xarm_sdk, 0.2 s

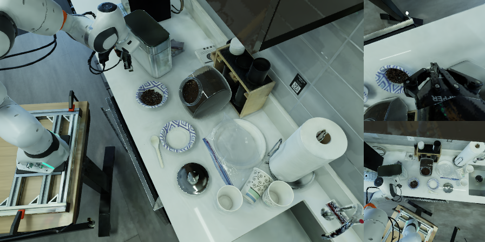R 347 373 58, 5 0 -100, -11 99 0, 6. Camera 544 -410 988, 3 46 -89, 100 -6 0
arm.set_servo_cartesian([346.7, 373.1, 58.4, -179.9, 2.9, -173.8])
arm.set_gripper_position(62)

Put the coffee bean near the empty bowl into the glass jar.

arm.set_servo_cartesian([348.1, 372.5, 60.6, -179.5, 3.0, -173.5])
arm.set_gripper_position(3)
